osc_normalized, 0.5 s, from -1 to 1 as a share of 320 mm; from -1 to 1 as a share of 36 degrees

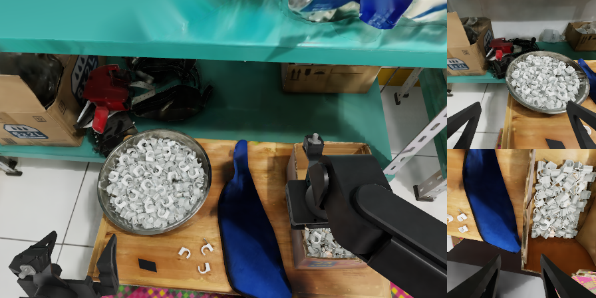R 502 -132 161, -2 10 -99, 13 -99 -10, 46. L 437 238 165, 93 2 -38, 2 -100 -1, 99. Camera 340 -21 711, 46 6 -89, 8 -100 -3

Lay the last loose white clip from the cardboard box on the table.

[-0.031, -0.088, -0.209, 0.022, 0.054, -0.089, 0.04, 0.000, 0.000, 0.000, 0.000, 0.000, 0.000, -0.99]
